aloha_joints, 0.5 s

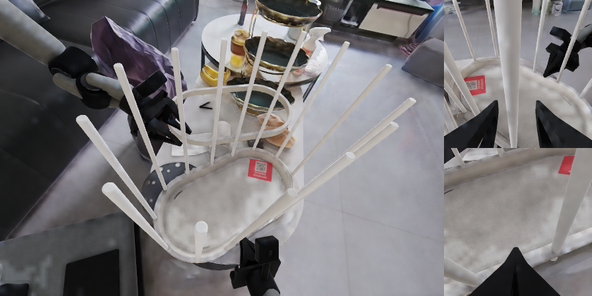R joints -10 13 -12 -82 -7 9 -77, 511 -2 42, 1 90 -44, 99 -8 -13, 0. L joints -26 100 -54 -132 60 -20 -11, 408 210 222, 70 -62 -34, -66 -75 0, 36. Camera 382 -58 565, 25 52 -82, 95 -28 11
[-0.452, 1.750, -0.938, -2.303, 1.040, -0.343, -0.197, 0.40, -0.178, 0.233, -0.202, -1.428, -0.118, 0.154, -1.345, 0.00]

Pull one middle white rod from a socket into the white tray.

[-0.449, 1.751, -0.932, -2.303, 1.041, -0.336, -0.187, 0.39, -0.175, 0.235, -0.204, -1.425, -0.130, 0.148, -1.342, 0.00]
